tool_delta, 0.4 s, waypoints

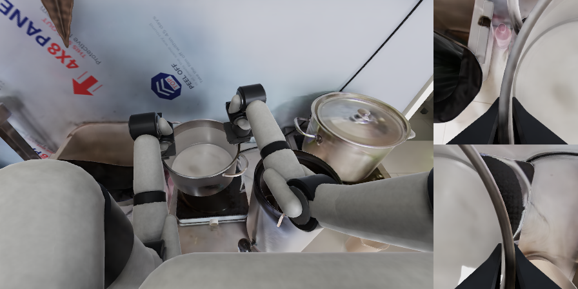R 70 532 536, -9 95 31, 96 1 27, 10. L -178 534 477, -7 89 45, 99 0 17, 10. Base. Camera 812, 0 71 70, 100 0 0

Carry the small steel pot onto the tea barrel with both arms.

R540498386500500500490 L557500394499502501490 B500500500
